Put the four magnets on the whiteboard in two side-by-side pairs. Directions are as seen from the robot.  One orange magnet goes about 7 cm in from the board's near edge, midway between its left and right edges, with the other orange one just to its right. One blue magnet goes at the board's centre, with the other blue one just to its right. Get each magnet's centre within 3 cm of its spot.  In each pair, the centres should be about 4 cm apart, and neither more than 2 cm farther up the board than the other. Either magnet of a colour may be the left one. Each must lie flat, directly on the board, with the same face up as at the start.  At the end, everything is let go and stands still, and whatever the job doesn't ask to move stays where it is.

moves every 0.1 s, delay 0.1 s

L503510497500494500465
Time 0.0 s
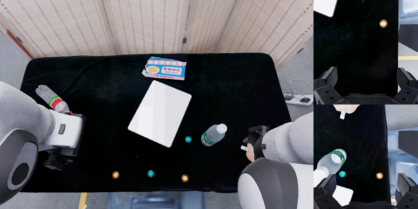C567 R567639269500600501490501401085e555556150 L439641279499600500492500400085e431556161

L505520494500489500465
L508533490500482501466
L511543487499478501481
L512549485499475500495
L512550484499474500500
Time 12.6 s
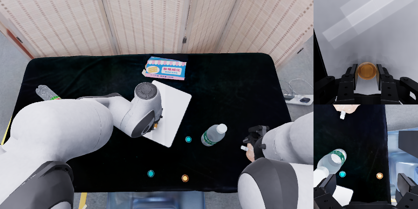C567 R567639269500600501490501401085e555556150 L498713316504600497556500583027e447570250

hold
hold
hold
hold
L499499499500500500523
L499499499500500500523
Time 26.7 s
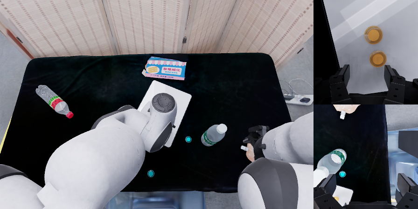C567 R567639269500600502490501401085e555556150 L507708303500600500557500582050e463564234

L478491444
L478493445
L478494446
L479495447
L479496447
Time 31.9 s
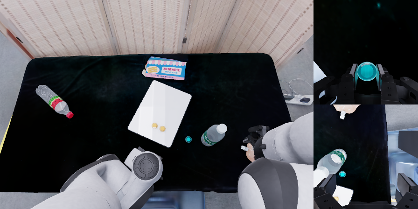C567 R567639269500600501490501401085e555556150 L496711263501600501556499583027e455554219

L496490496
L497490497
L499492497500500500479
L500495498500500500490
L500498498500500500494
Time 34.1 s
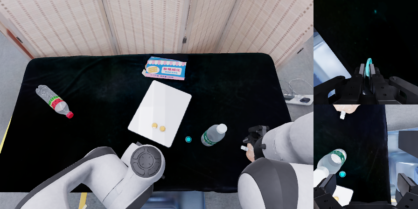C567 R567639269500600501490501401085e555556150 L496686263500600499556500583006e436548201

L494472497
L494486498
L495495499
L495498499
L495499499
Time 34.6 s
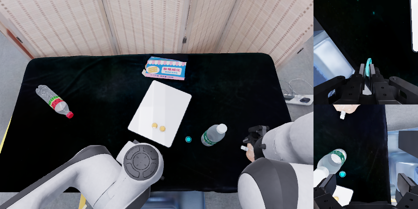C567 R567639269500600501490501401085e555556150 L496679262501600500556499583006e428548194

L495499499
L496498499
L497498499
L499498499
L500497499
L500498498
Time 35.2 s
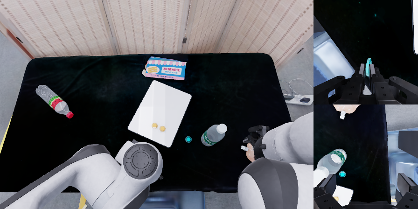C567 R567639269500600501490501401085e555556150 L495679263500600500555500583006e428548193

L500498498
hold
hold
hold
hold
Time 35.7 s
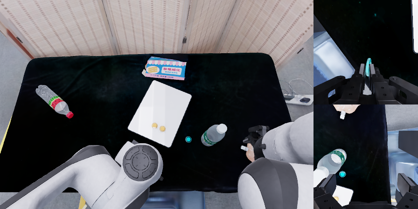C567 R567639269500600501490501401085e555556150 L495678262500600500556500583006e428548193

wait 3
L504510506502501498494
L507519512504502497494
L511532519506504494494
L513542524507505494494
L515549528508506493494
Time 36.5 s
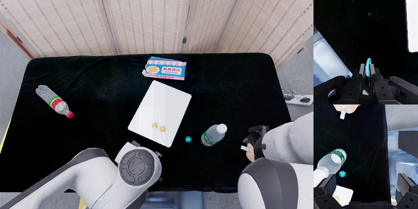C567 R567639269500600501490501401085e555556150 L497682265506600507556491582006e432548196

L516552532508507493494
L517550537510508492494
L518547539510508492494
L521542542512508491494
L524537542513508491494
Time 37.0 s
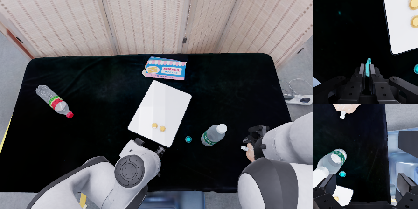C567 R567639269500600501490501401085e555556150 L501694274518597518560475576006e444550210

L522529536509505492494e524526569
L522525537508504490494e513528570
L520522535507504491494
L520519531507505492494
L518518526506505493494
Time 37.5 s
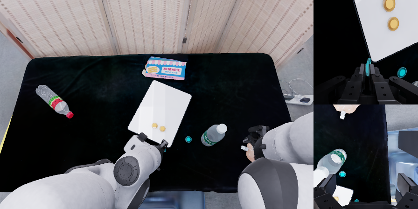C567 R567639269500600501490501401085e555556150 L507700286529591531561458567006e451557228

L516516522505505494494
L513514519505504495494
L511513518504503496494
L510513516504503497494
L509512515504503497494
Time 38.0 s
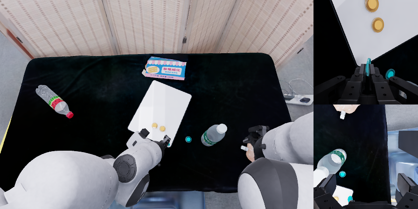C567 R567639269500600501490501401085e555556150 L511702291536587535561450562006e452561237

L509513516504504497494
L507513515503503497494
L504514513502502498494
L503514511
L502513509
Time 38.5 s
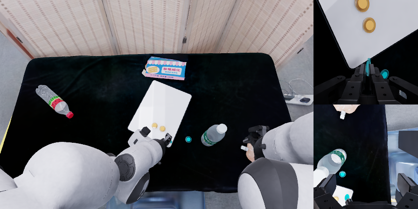C567 R567639269500600501490501401085e555556150 L513702293539584537560446559006e452563240

L503512507
L502511507
L501511506
L500510504
L500507502
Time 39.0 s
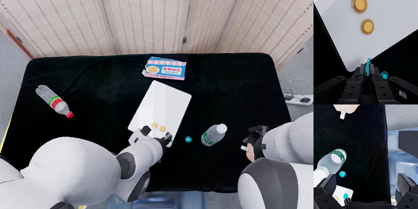C567 R567639269500600501490501401085e555556150 L513704295540584537561446558006e452565243

L500504501
hold
L499497500
L499497500
L498497499
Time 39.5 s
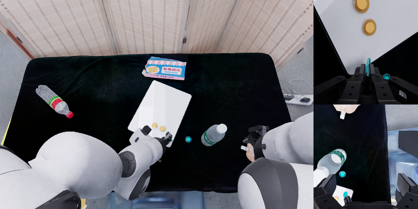C567 R567639269500600501490501401085e555556150 L513706296540584537561446558006e452567245

L498497499
L498497499
L498497499
L499497499
L499497499
L499497498
L499498498
L499499497
L499500497
L499501497
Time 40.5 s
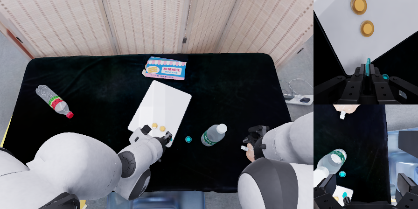C567 R567639269500600501490501401085e555556150 L513705296540584538561445557006e452567245

L499501498
hold
hold
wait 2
L498498510
L496496520501500499494
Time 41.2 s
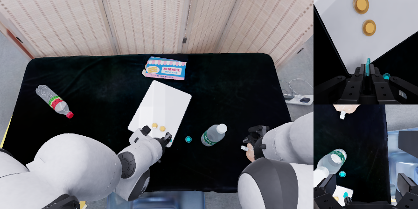C567 R567639269500600501490501401085e555556150 L513705295539584537561446558006e451566245

L495495533
L494494543501500498494
L493496549501500497494
L493498551501500497494
L495501550501499496494
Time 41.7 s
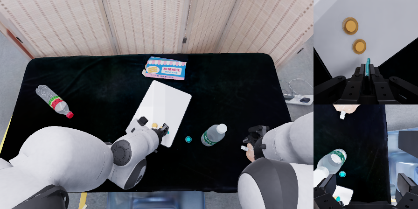C567 R567639269500600501490501401085e555556150 L509702308539583539562445556006e447566246

L498504549501499496494
L501509547501500495494
L503512544500500495494
L504514537500501495494
L505516531500501495494
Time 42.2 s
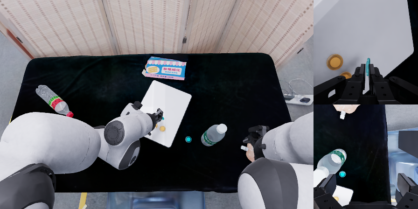C567 R567639269500600501490501401085e555556150 L504701322539582541561443556006e441569250

L506516526500501495494
L507516523500501495494
L507515520501501496494
L507513518501501496494
L507514515501502497494
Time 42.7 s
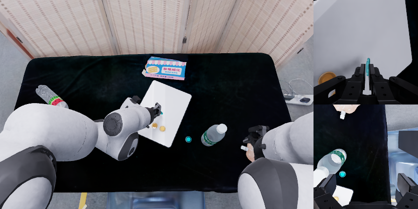C567 R567639269500600501490501401085e555556150 L503704328541582541559442557006e438573255

L505515514501502497494
L504516514501502497494
L503517514501501497494
L503515513501501497494
L504512512501501497494
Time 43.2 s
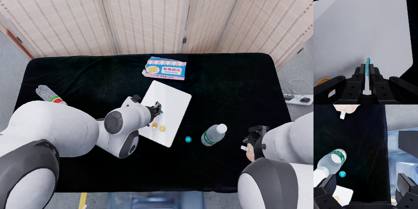C567 R567639269500600501490501401085e555556150 L504706330541582540559442557006e438575257

L504510510502502497494
L504508510502502498494
L503508509502502498494
L503508509502501498494
L503508508501501497494
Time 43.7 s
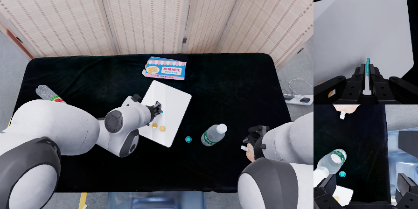C567 R567639269500600501490501401085e555556150 L504707331542581541559442556006e437577259

L503507505e492512510
L503504502
L503501500
L503498499
L502496498
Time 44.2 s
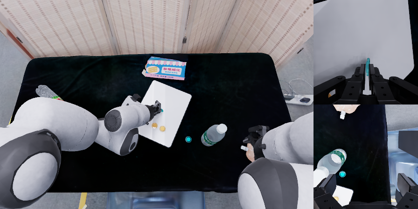C567 R567639269500600501490501401085e555556150 L504710333544580541558440555006e435581261

L501497498
L499497498
L497498499
L497498499
L497498499
L497498499
L497498499
L497500499
